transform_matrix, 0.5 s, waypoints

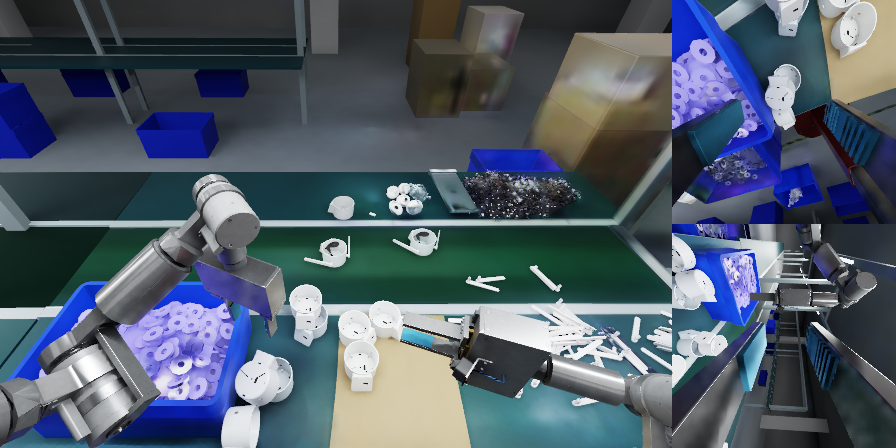R 320 -118 403, 34 94 -4, -1 4 100, 36. L 400 158 300, 0 -1 -100, -42 -91 1, 74. Base. Head 0 41. Camera 56 1 848, 75 0 -66, 0 -100 1
right matrix: -0.939 -0.007 0.343 0.320 0.342 0.043 0.939 -0.118 -0.021 0.999 -0.038 0.403; gripper: 0.036
left matrix: 0.909 -0.417 -0.004 0.400 -0.417 -0.909 -0.009 0.158 0.001 0.010 -1.000 0.300; gripper: 0.074
base: 0.000 0.000 0.000
head: 0.000 0.717

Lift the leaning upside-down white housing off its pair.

left matrix: 0.909 -0.416 -0.004 0.400 -0.416 -0.909 -0.010 0.157 0.000 0.011 -1.000 0.300
base: 0.012 0.001 -0.001
